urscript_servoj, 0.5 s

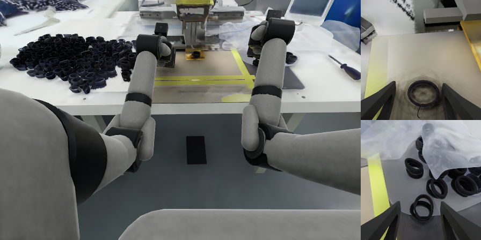R joints -25 -22 16 -99 -19 68 5, 712 -238 61, 78 -27 -57, -32 -95 0, 47. L joints -27 -5 -1 -89 2 61 -2, 740 128 16, 81 -10 -57, -14 -99 -2, 55. Torso joints 400. Base. Camera 66 60 368, 69 1 -72, 1 -100 0
servoj([-0.4449, -0.3812, 0.2832, -1.7223, -0.3339, 1.1864, 0.0933]) # right
rq_move(122) # right
servoj([-0.4772, -0.0940, -0.0141, -1.5571, 0.0420, 1.0667, -0.0376]) # left
rq_move(98) # left
set_torso([0.400])
set_base([0.000, 0.000, 0.0000])

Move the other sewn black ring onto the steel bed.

servoj([-0.4449, -0.4049, 0.3013, -1.7178, -0.4051, 1.1748, 0.0465]) # right
rq_move(120) # right
servoj([-0.4806, -0.0940, -0.0141, -1.5502, 0.0420, 1.0619, -0.0490]) # left
rq_move(138) # left
set_base([0.000, 0.000, 0.0004])
